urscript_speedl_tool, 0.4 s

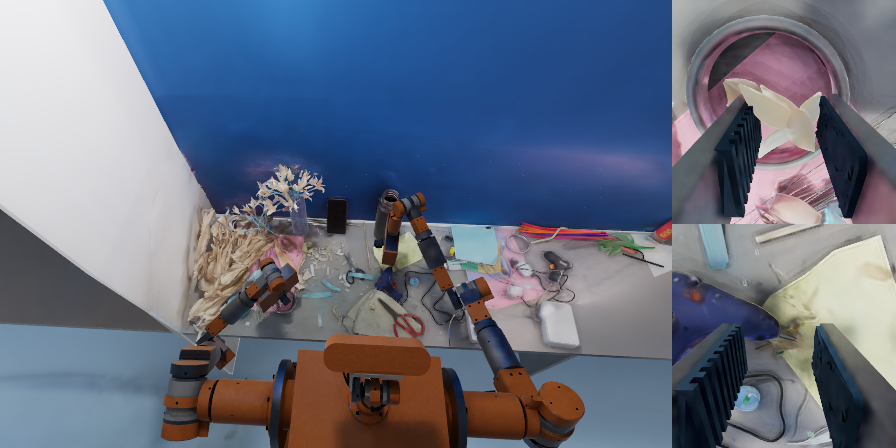R 181 1172 632, 0 100 0, 17 0 99, 31. L -206 1233 481, 1 100 1, -70 1 -71, 27. Camera 1273, -1 84 55, 100 1 0

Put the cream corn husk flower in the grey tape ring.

speedl(in_tool([0.000, 0.000, 0.000, 0.00, 0.00, 0.00]), a=5) # right
rq_move(169) # right
speedl(in_tool([0.001, 0.000, 0.015, 0.01, 0.00, 0.00]), a=5) # left
rq_move(255) # left
